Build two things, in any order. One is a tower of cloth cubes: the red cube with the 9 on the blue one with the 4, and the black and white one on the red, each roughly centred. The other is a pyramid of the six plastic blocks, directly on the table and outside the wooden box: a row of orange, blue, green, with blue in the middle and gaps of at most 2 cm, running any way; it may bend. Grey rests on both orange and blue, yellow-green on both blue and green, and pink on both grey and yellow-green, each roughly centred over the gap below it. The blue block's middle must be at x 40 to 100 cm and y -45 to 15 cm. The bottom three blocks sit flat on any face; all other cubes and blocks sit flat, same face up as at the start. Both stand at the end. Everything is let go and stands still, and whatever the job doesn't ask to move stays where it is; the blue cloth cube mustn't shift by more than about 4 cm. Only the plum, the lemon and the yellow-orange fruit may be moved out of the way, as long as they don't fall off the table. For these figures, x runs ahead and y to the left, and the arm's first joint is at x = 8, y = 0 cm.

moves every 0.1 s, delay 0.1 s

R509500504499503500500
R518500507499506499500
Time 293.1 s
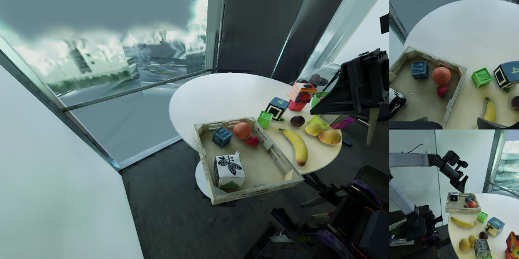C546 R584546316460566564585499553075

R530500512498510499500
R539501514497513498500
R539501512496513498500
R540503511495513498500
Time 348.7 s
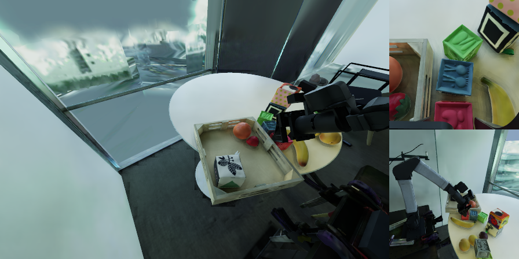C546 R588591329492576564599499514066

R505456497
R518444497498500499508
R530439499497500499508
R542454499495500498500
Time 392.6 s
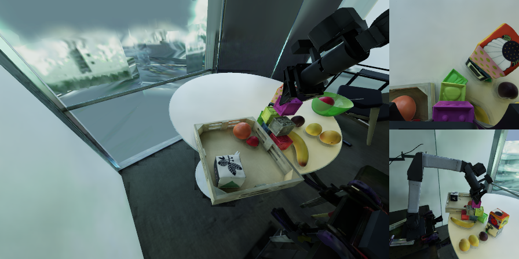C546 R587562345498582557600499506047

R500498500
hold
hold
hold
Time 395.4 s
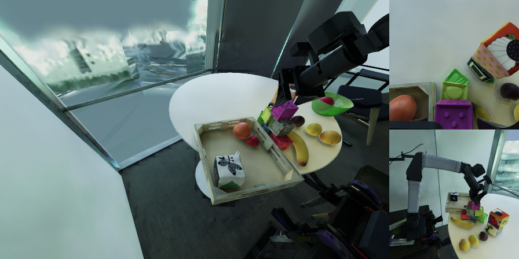C546 R586558346496581559600500508074

R490442482499490499500
R482472469497483496500
R476495462497478495500
R473517460497475495500
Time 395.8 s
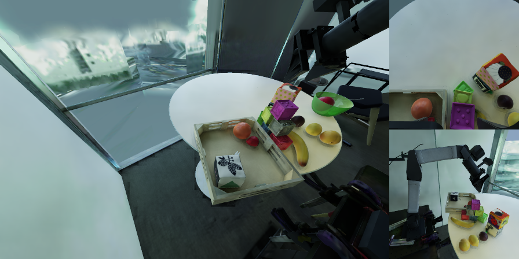C546 R580541342486576563598500521074

R472524464499474497500
R479516480502482500500
R476512486505482503500
R471509487507481504500
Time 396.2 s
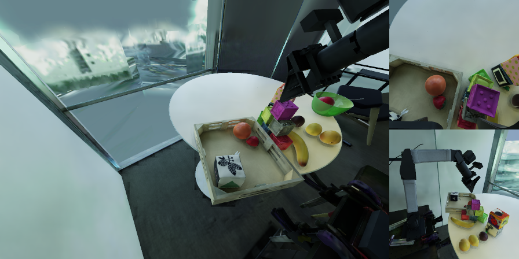C546 R573548331475579556590498543074

R475507488506483504500
R471509485506481504500
R469511485506480505500
R476510487505484504500
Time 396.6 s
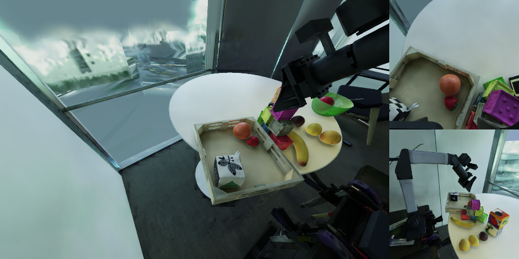C546 R566552325462575554581498559074

R472511484504482505500
R469511483505480505500
R475509486505483505500
R472511483504481505500
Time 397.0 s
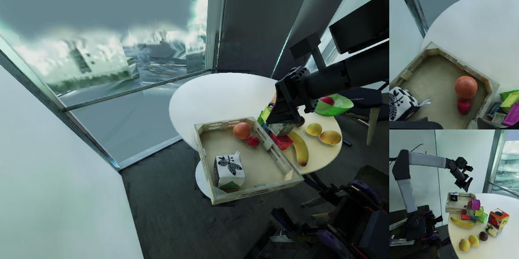C546 R558557318450573547568499574074

R470511482504480506500
R475508486504484505500
R472511481504482505500
R470512480504480506500
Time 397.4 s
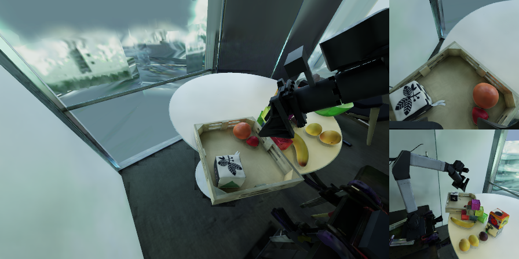C546 R550561312439569539554499584074

R475510484503483505500
R473512482502481506500
R469514481502480506500
R474516483502483504500
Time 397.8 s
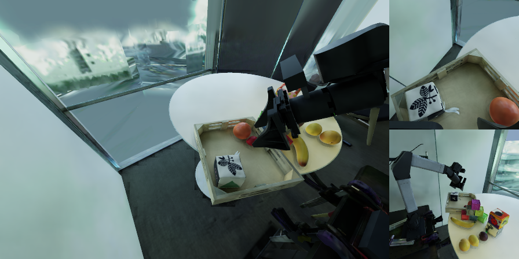C546 R543563307429564529537499593074

R473522480501482503500
R474524481500482503500
R476524483499483503500
R479524484499485502500
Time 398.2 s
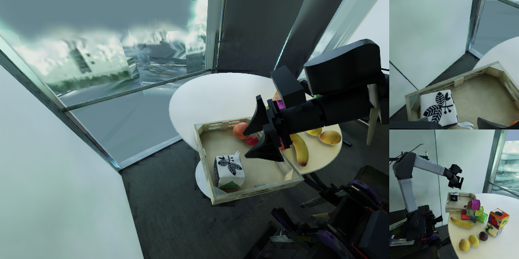C546 R535567300422560517520499598074

R482521486499487502500
R485520489499489501500
R487519491499491501500
R490519493499493500500
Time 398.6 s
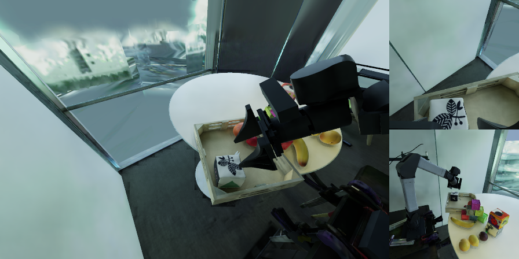C546 R530570297418557508508499600074

R494520495499495499500
R495521496498496498500
R497522497498497498500
R497524498498498498500
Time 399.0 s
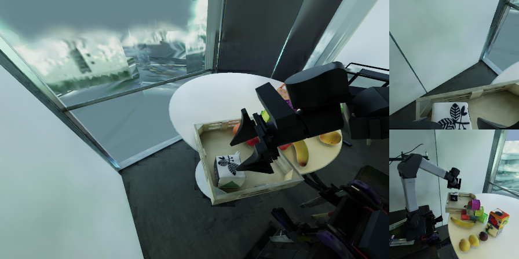C546 R528572296417556504504498600074

R498522498498499498500
R498519498498499497500
R499516499498499497500
R499514500498499498500
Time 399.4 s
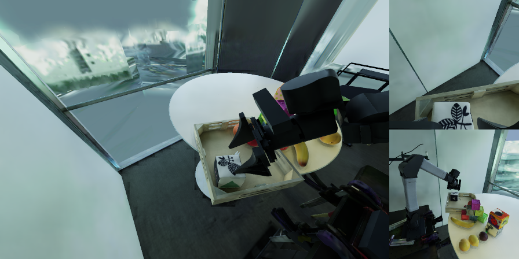C546 R528574295417556504503498600074

R499514500498500498500
R499514500498500497500
R501513500498500497500
R501509499
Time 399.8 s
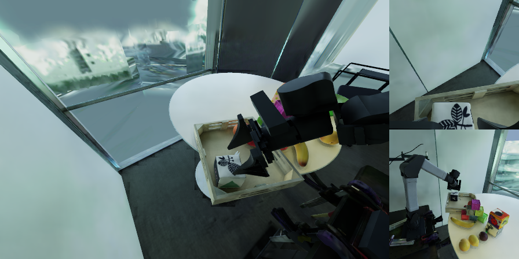C546 R528577295418557503502499600074

R501503499
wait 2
R502503499
R503506498
R503507498
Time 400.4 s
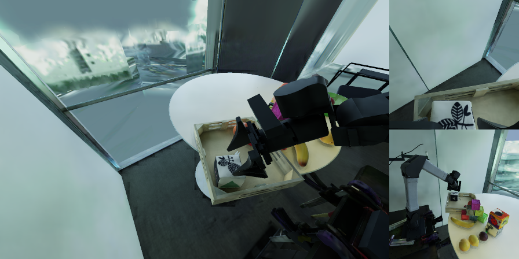C546 R528578295419558502502500600074

R501505499
R498503501
R497503502
R497506501
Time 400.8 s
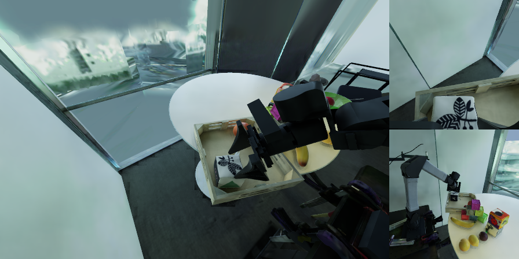C546 R529580294419559502502500600074

R498507501
R498507501
R497507501
R498507501
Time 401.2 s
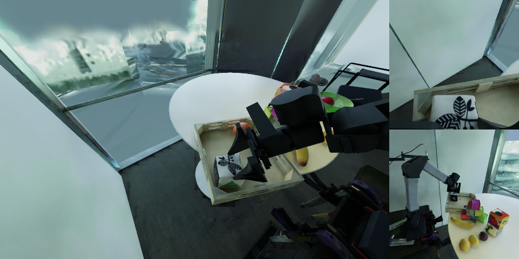C546 R529582294419559502502500600074

R498508501
R499506501
R499505501
R499503500
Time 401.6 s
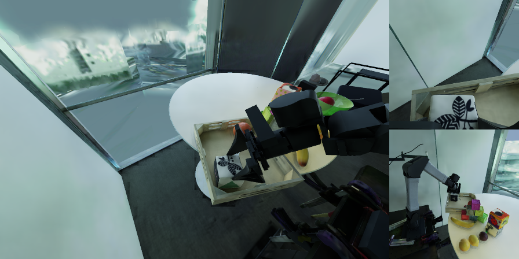C546 R528584295419558502502500600074

R499502500
R500502500
R500502500
R500502500
R500502500
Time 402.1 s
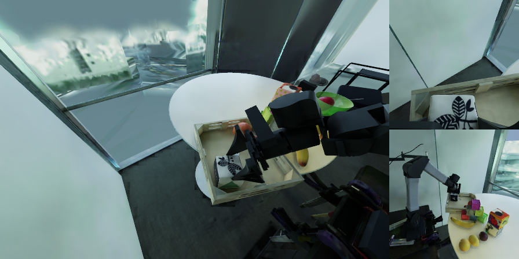C546 R528584295418558502502499600074

hold
hold
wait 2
R500500500500500500482
R500500500500500500482
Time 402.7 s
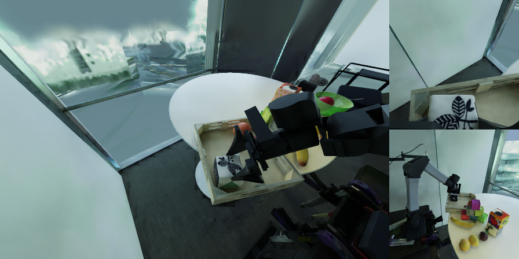C546 R528584295418558502502500600066

R500500500500500500490
R500500500500500500491
R500500500500500500491
R500500500500500500492
R501491500
R501482500
R502464501
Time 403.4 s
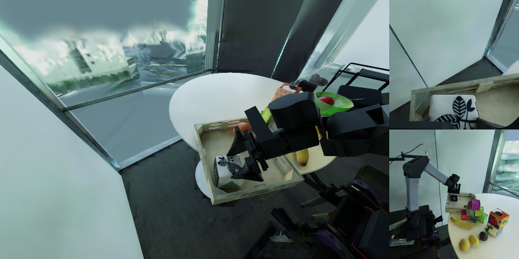C546 R528584295419558502502500600065

R503446502
R504424503
R504408503502500503490
R504428501502500503490
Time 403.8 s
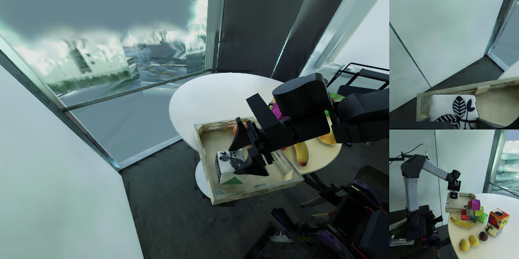C546 R528570295419559501502500600065

R509433499
R514439497
R520431503498502497490
R523421511499503500490
